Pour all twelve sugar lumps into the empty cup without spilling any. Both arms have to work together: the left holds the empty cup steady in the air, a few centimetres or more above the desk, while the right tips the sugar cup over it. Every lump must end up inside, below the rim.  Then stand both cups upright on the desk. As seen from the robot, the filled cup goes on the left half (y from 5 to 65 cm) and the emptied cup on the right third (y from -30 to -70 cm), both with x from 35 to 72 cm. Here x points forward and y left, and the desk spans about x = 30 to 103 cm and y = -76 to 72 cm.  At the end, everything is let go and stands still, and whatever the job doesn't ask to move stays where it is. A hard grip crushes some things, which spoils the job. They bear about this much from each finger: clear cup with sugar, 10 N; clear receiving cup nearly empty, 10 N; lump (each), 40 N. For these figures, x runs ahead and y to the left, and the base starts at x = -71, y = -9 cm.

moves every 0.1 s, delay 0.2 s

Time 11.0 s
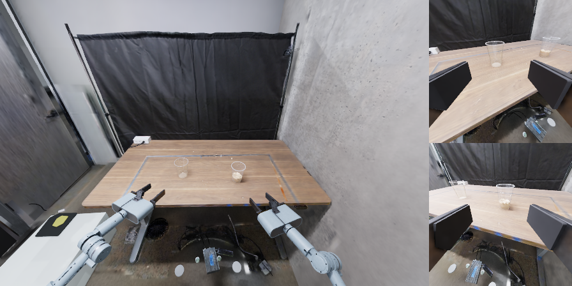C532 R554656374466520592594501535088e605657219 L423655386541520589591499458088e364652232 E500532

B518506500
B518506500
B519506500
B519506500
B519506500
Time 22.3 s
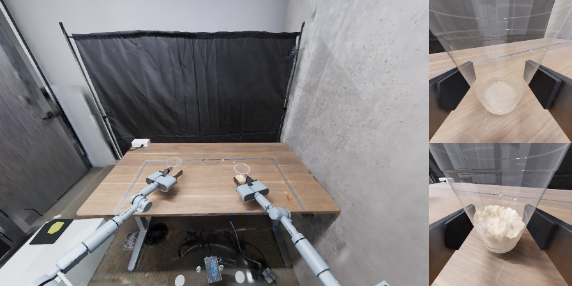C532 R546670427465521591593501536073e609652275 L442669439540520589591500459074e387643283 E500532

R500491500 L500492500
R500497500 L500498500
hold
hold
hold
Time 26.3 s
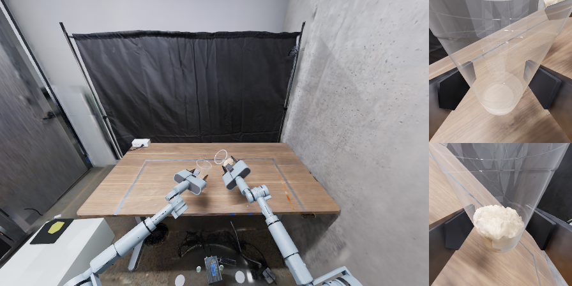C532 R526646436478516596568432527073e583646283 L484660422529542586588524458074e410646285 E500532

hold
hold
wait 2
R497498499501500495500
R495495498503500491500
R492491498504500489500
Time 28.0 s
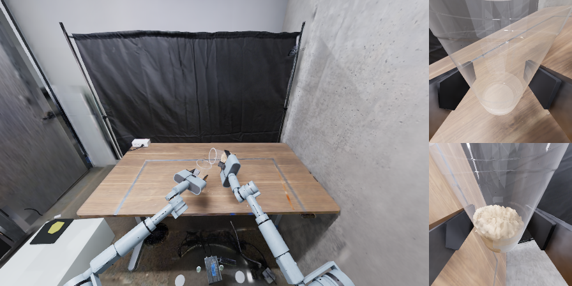C532 R519635435483507598532406512073e577644284 L484660422529542586588524458074e410646285 E500532

R494492498504499491500
R495494499503499492500
R495493498504500489500
R494493498504500490500
R494494498503500491500
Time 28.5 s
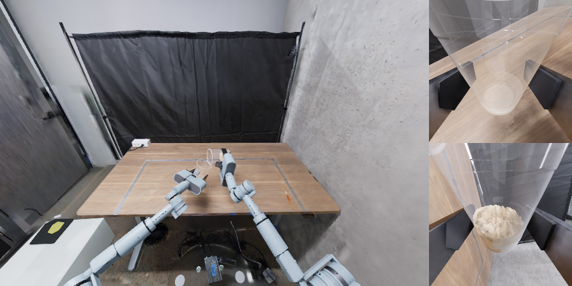C532 R515631434484503599513401505073e578644286 L484660422529542586588524458074e410646285 E500532

R494495498503500491500
R495495498503500492500e507498507
R496496498503500493500e509498508
R495495499503500492500
R495495499502500492500
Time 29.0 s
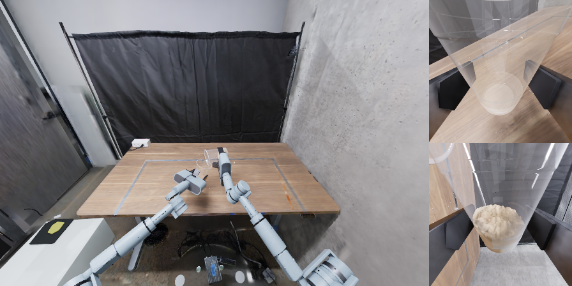C532 R512628433484499599496400499073e579643288 L484660422529542586588524458074e410646285 E500532

R495495499503500493500
R496496498503500493500
R495495498502499492500e506498506
R495496498502500492500e507497507
R495495499503500493500
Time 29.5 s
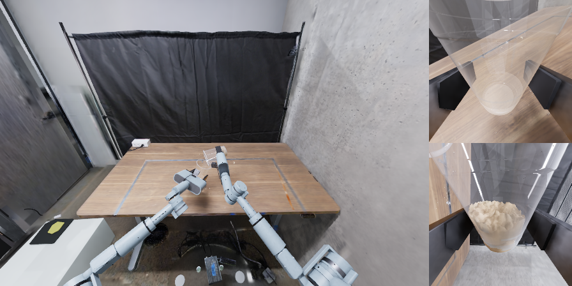C532 R510625432484496599482402494073e580642290 L484660422529542586588524458074e410646285 E500532

R495495499503499493500
R495496498503500493500
R495496498503500493500
R496497498503500492500
R496495499503500492500
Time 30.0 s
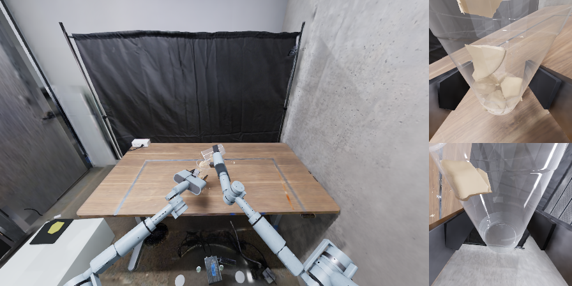C532 R507623431483493598469406488073e582641292 L484660422529543586588524458074e410646285 E500532

R495495499502500492500
R495494498503500492500
R495493498503500492500
R496495499502500493500
R497496499502500494500e505497505
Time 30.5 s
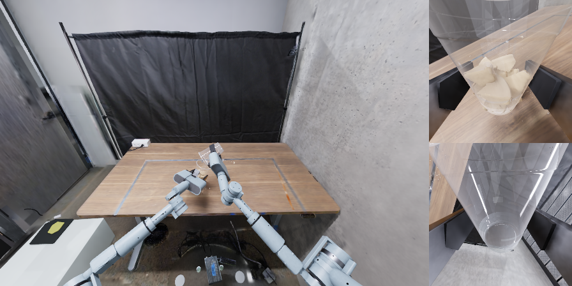C532 R504620430482490598455413483073e582640294 L484660422529543586588524458074e410646285 E500532

R499499499501500497500
hold
hold
hold
hold
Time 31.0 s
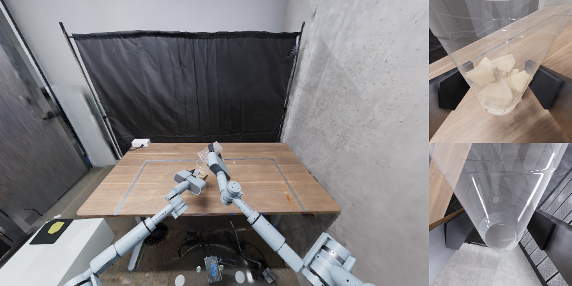C532 R503618430481489598449416481073e583639295 L484660422529543586588524458074e410646285 E500532

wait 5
L497502501500500499500e500501499
L488506506501499496500e496503494
L475511510502498492500e491507488
L463516511503497490500e487509482
L453519510503496488500e485510479
L448519507504496488500e485510477
L446518504505496489500e485509477
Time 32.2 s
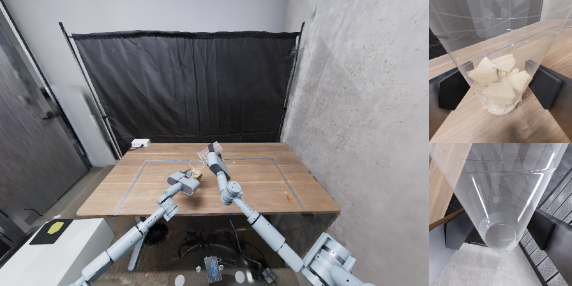C532 R503618430481489598449416481073e583639295 L473664426532534588591513461074e406649279 E500532

L451516500504496491500e487507479
L460512498503497494500e490505484
L475507498502498496500e494503490
L490504499e498501496
hold
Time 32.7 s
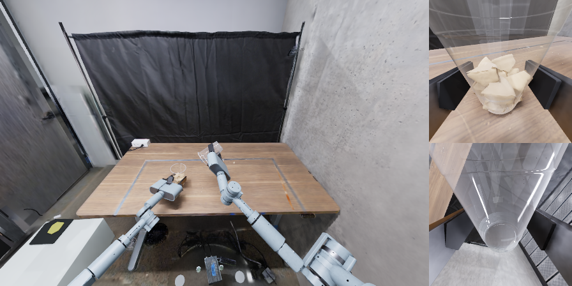C532 R503618430481489598449416481073e583639295 L449672426532521592595500468074e400653269 E500532

hold
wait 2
R502502501500500501500e501500500
R508509503498500505500e504502499
R517518506494500510500e508504497
R526526508492500515500e513506495
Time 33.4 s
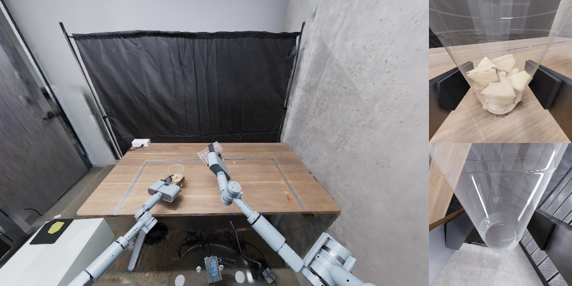C532 R504619430481489598451415481073e584640295 L447673426531521593595500468074e399653268 E500532

R533533509490500520500e516507493
R540539509489501524500e519508492
R547541509488503527500e522509490
R552543507488503529500e524509489
R556543505488504533500e527509487
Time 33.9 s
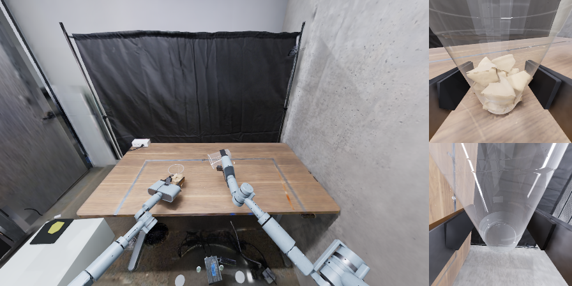C532 R520635434483500599486401498073e592643292 L447673426531521593595499468074e399653268 E500532

R560543504488506534500e527508486
R563540502489507535500e528507485
R564537499490508536500e529507484
R566533497491509535500e529506483
R565528495493510534500e528505483
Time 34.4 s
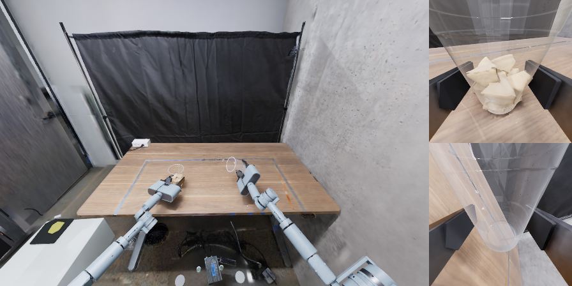C532 R550657437487514598550416519073e607647285 L447673426531521593595499468074e399653268 E500532

R564523494495510533500e527503483
R560518493496510531500e525502484
R556515493497510529500e523501485
R550511493498508525500e520500486
R544508494499507521500e517500488
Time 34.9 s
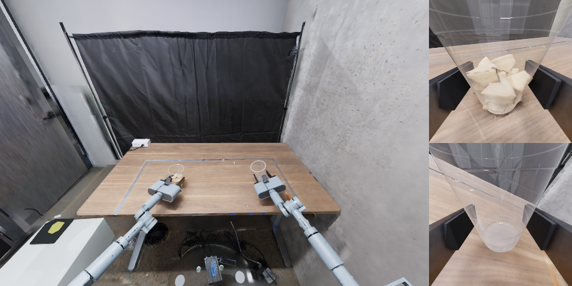C532 R584670435493520598593467513073e621649277 L447673426531521593595499468074e399653268 E500532

R536505494500506517500e514500490
R526503495500504512500e511499493
R515502497500503507500e506499496
R505501499e502500499
R500500500
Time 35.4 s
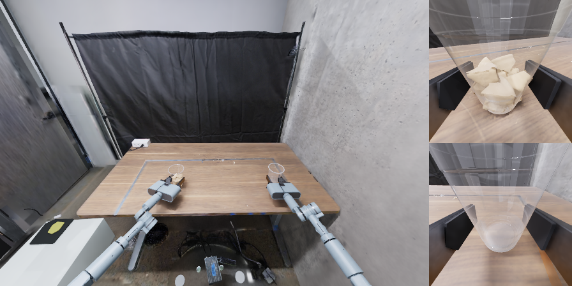C532 R602673433497520598600500503073e629649271 L447673426531521593595499468074e399653268 E500532

hold
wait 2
R500503500 L500502500
R501505500 L500504500
R500505500 L500505500
R500504500 L500505500
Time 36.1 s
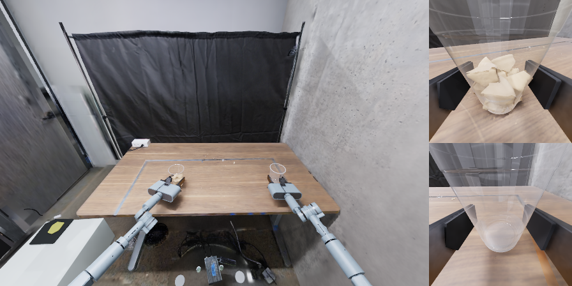C532 R604674433498520598600501502073e629649271 L447673426531521593595499468074e399653268 E500532

R500504500 L500504500
R500504500 L500504500
R500504500 L500504500
R500503500 L500503500
R500503500 L500503500
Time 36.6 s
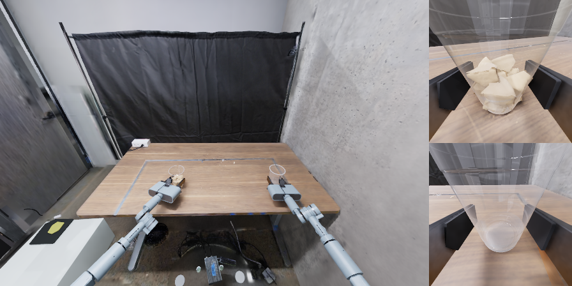C532 R604676433498520598600501502073e628650271 L447675426531521593595499468074e401653267 E500532

R500503500 L500504500
R500504500 L499504500
R500502500 L499502500
R500502500 L500502500
R500503500 L500503500
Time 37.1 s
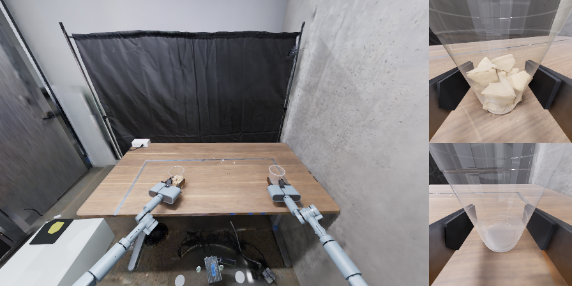C532 R604678433498520598600501502073e627650271 L447677426531521593595499468074e402653267 E500532

R500504500 L500504500
R500504500 L500503500
R500503500 L500502500
hold
hold
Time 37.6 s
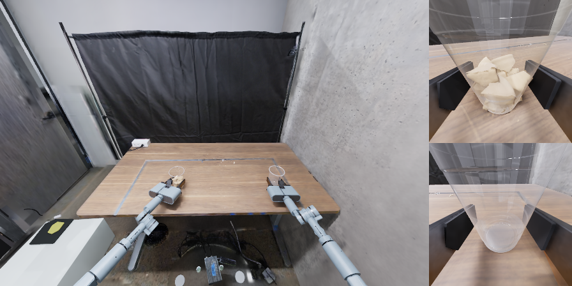C532 R604678433498519598600501502073e626650271 L447678426531520593595499468074e403653267 E500532

hold
hold
R500500500499500500515 L500500500500500500515
R500500500500500500515 L500500500500500500515
hold
hold
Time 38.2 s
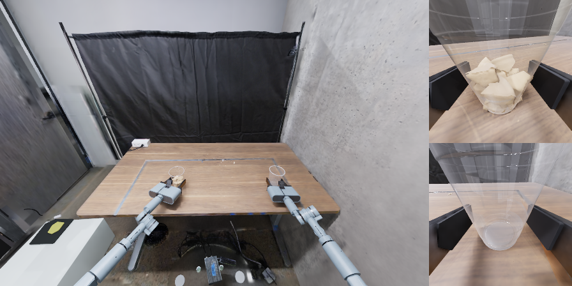C532 R604679433498520598600501502086e626650271 L447678426531520593595499468086e403653267 E500532

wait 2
R500500499 L499500499
hold
R500499496 L499500496
R500499493 L498499493
R500498490 L496499491
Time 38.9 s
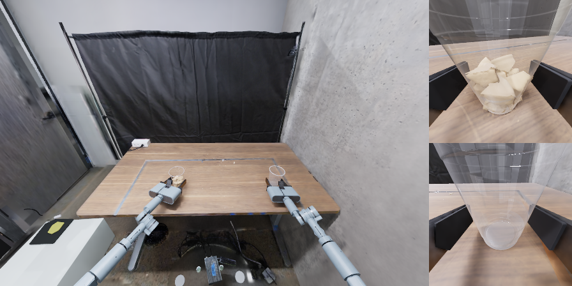C532 R603679432498520598600501502088e626650270 L447677426531520593595499468088e403653267 E500532

R500498488 L496499489
R500498488 L496498488
R500497488 L496497488
R500496488 L496496489
R500495488 L496496489
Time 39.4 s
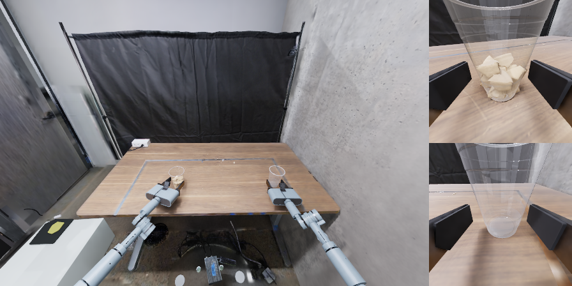C532 R603678427498520598600501502088e628651265 L445676421531520593595500468088e400655262 E500532

R501497493 L498497493
R501496494 L498496493
R500493491 L497493491
R499491489 L496492490
R500491490 L496491491
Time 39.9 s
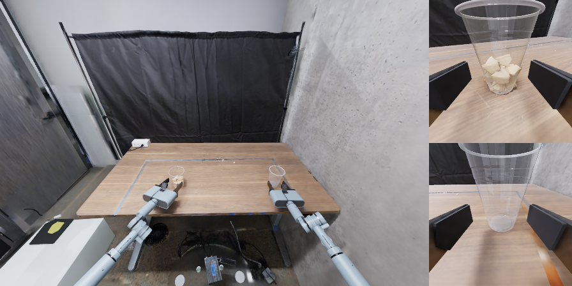C532 R603676422498520598600501502088e630652261 L444673416531520593595500468088e396655258 E500532

R501490491 L497491491
R501490491 L498490492
R500490493 L498490493
R500488494 L498489494
R500493496 L499494496
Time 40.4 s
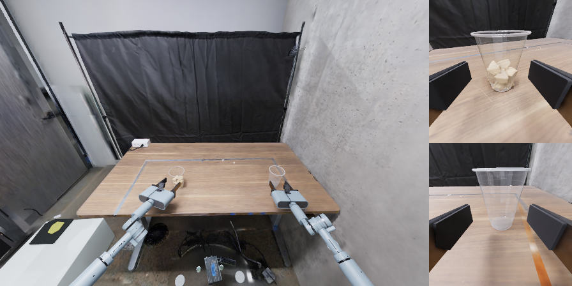C532 R603671417498520598600501502088e633652257 L442668412531520593595500468088e391655255 E500532

L500499498
hold
hold
hold
hold
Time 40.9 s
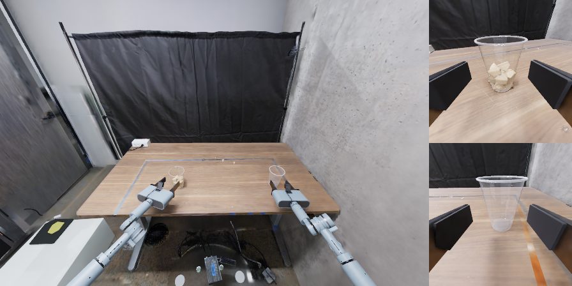C532 R603668416498520598600501502088e635652256 L442666411531520593595500468088e389655254 E500532

hold
hold
hold
hold
hold
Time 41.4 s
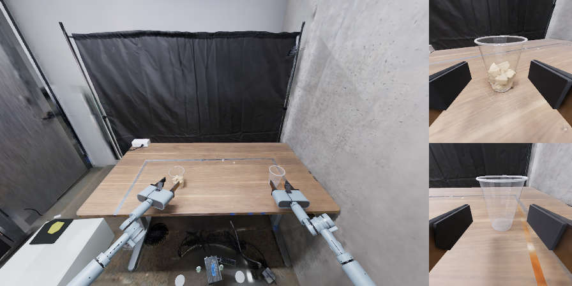C532 R603668416498520598600501502088e635652256 L442666411531520593595500468088e389655254 E500532

hold
hold
hold
hold
hold
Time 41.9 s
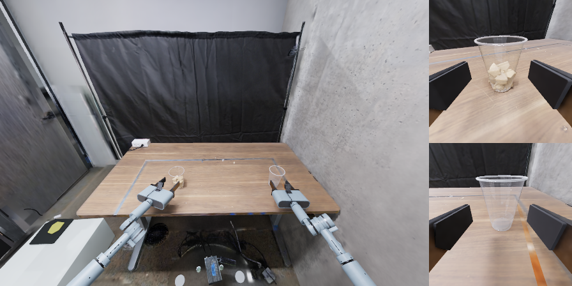C532 R603668416498520598600501502088e635652256 L442666411531520593595500468088e389655254 E500532

done
